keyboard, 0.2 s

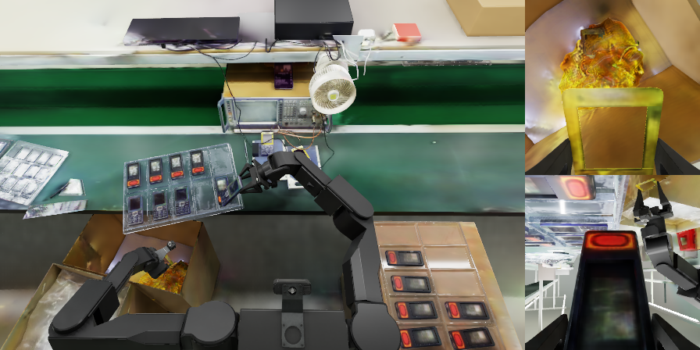R -103 960 612, -85 48 -21, 24 0 -97, 53. L -438 1240 417, 3 98 18, 68 11 -73, 53. Camera 1860, -2 83 56, 100 3 0

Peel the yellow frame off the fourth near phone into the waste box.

R> x11 L> a7 f21 w14 j1 x3
